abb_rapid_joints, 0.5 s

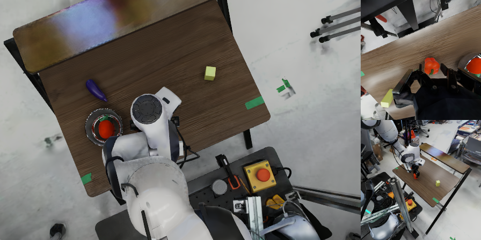R joints 21 33 -15 -128 20 159 6, 526 37 47, 0 0 -100, 28 96 0, 63. Camera 370 19 1317, 12 -5 -99, -37 -93 0
MoveAbsJ [21.1,33.1,-14.8,-127.9,20.3,159.4,6.0], vmax, fine, tool0;
g_MoveTo 63.0;

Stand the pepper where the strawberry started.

MoveAbsJ [20.7,33.8,-14.3,-127.7,20.5,160.0,5.9], vmax, fine, tool0;
g_MoveTo 59.2;
